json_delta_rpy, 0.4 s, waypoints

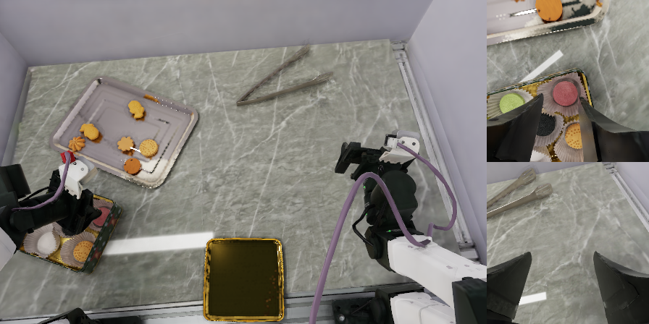R 344 -317 118, 97 -16 -18, -18 -98 -8, 83. L 274 316 77, 50 -41 -77, -63 -77 0, 49. Camera 47 -30 790, 39 -1 -92, -7 -100 -2

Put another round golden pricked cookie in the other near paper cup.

{"right": {"position": {"x": 0.1, "y": 0.0, "z": 0.3}, "rotation": {"roll": 0.0, "pitch": -0.1, "yaw": 0.0}}, "left": {"position": {"x": 71.0, "y": -25.5, "z": 27.6}, "rotation": {"roll": 10.7, "pitch": -0.6, "yaw": -8.3}, "grip": 0.71}}
